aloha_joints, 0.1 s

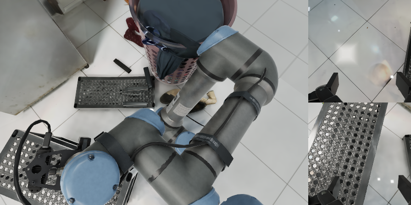R joints -43 -55 -109 -85 70 43, 379 -166 485, 48 0 -88, -1 -100 0, 87. L joints -46 -53 -110 -84 71 39, 373 297 488, 48 1 -88, 0 -100 -1, 88. Camera 149 -203 999, 1 -30 -95, -100 -3 0
[-0.803, -0.932, -1.923, -1.474, 1.241, 0.689, 1.00, -0.758, -0.961, -1.908, -1.487, 1.214, 0.751, 1.00]

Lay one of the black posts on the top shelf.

[-0.803, -0.932, -1.923, -1.474, 1.241, 0.689, 1.00, -0.778, -0.959, -1.907, -1.489, 1.226, 0.734, 1.00]
